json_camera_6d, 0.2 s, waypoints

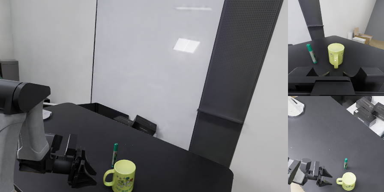R -190 308 664, 90 26 36, 27 31 -91, 47. Camera 559, 14 -95 -28
{"arm": {"position": [-0.190, 0.308, 0.664], "rotation": [0.344, -0.915, -0.209, 0.273, 0.311, -0.911], "gripper": 0.047}}

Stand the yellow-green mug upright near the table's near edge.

{"arm": {"position": [-0.190, 0.305, 0.667], "rotation": [0.346, -0.913, -0.217, 0.272, 0.319, -0.908], "gripper": 0.046}}
